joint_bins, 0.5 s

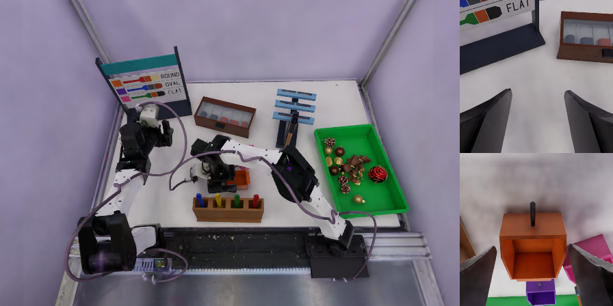R joints 59 134 111 -67 2 -37, 241 48 39, 1 -1 -100, 100 10 1, 85. L joints 4 67 36 13 15 5, 379 291 195, 93 -19 -30, -21 -98 0, 64. Camera -157 29 973, 48 2 -88, 0 -100 -3

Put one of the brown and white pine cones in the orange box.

113 68 72 141 122 146 255 128 128 128 128 128 128 188
